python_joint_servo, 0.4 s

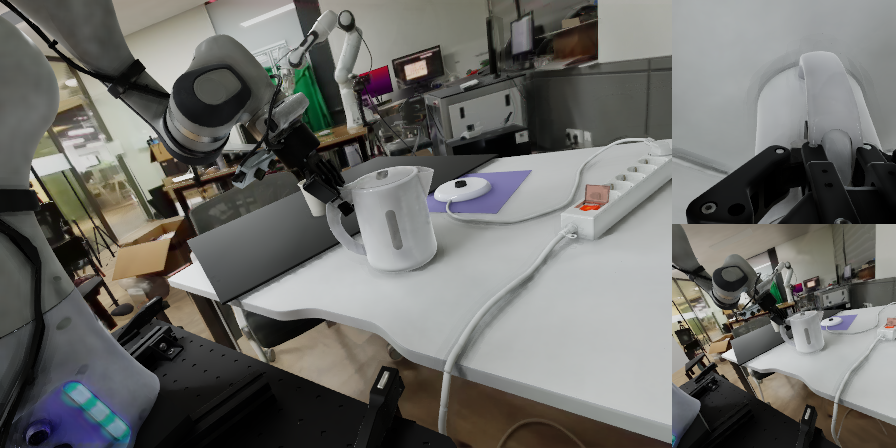R joints 80 31 -68 -154 26 170 58, 447 -50 124, 17 -37 -91, 92 39 1, 19. Camera 1 -415 307, 70 63 -34, 56 -78 -29
arm.servo_j([1.402, 0.536, -1.180, -2.687, 0.456, 2.962, 1.019])
arm.gripper.move(0.019)

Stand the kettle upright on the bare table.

arm.servo_j([1.432, 0.540, -1.205, -2.695, 0.454, 2.948, 1.020])
arm.gripper.move(0.070)
